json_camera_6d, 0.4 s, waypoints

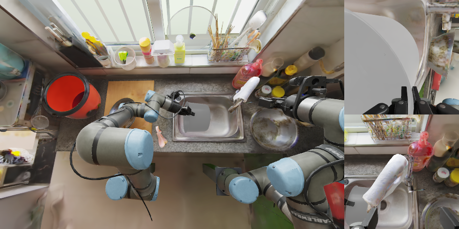R 394 -61 584, 3 -27 96, 100 -1 -3, 87. L 134 -2 968, 89 33 32, 41 -23 -88, 9. Camera 998, -4 -24 -97
{"right": {"position": [0.394, -0.061, 0.584], "rotation": [-0.015, -0.962, -0.273, 0.999, -0.006, -0.033], "gripper": 0.087}, "left": {"position": [0.134, -0.002, 0.968], "rotation": [0.215, -0.915, 0.342, 0.407, -0.235, -0.883], "gripper": 0.009}}

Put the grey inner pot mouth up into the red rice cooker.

{"right": {"position": [0.394, -0.061, 0.584], "rotation": [-0.015, -0.962, -0.273, 0.999, -0.006, -0.033], "gripper": 0.087}, "left": {"position": [0.160, -0.009, 0.946], "rotation": [0.214, -0.917, 0.337, 0.407, -0.230, -0.884], "gripper": 0.000}}
